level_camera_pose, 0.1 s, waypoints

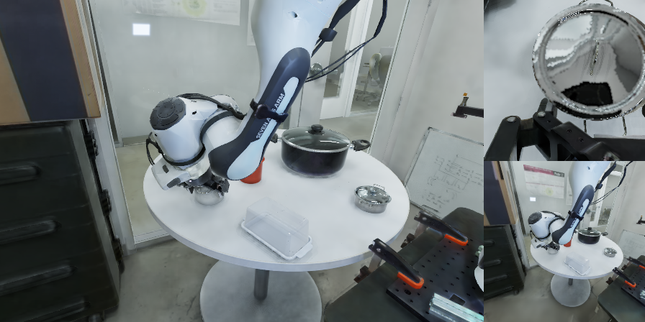R -93 412 623, 11 84 53, 98 0 -20, 80. Camera 449, 1 44 90, 100 -2 0
R477603406511584553598500480080

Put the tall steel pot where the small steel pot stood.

R475605408510584554598500481069
